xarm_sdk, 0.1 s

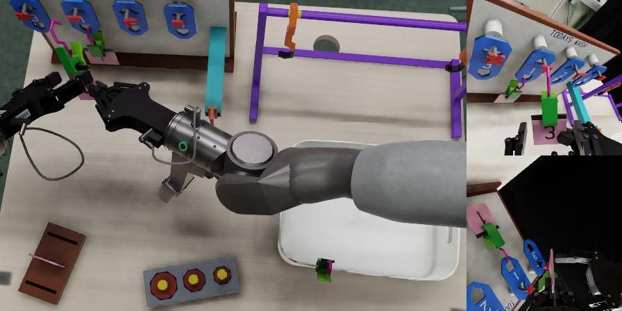R 438 230 202, 45 88 -14, -77 46 44, 2. L 443 267 221, 76 -47 -45, -18 -81 56, 63. Camera 124 9 975, 28 2 -96, 7 -100 0
right.set_servo_cartesian([438.3, 229.7, 202.1, 107.0, 62.3, 168.0])
right.set_gripper_position(27)
left.set_servo_cartesian([442.5, 266.6, 221.2, 129.1, -44.3, 28.5])
left.set_gripper_position(758)

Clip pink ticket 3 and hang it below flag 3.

right.set_servo_cartesian([438.4, 229.7, 202.3, 107.0, 62.3, 167.9])
right.set_gripper_position(0)
left.set_servo_cartesian([449.5, 262.5, 217.2, 128.9, -44.3, 28.6])
left.set_gripper_position(768)
